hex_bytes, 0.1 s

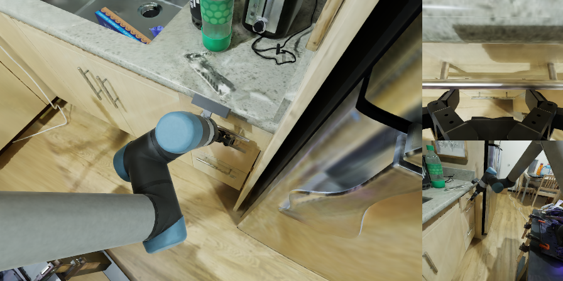R 8 600 334, 24 85 48, 88 1 -47, 84. Camera 640, 0 89 45, 100 0 0

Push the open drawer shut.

813800809800800800018
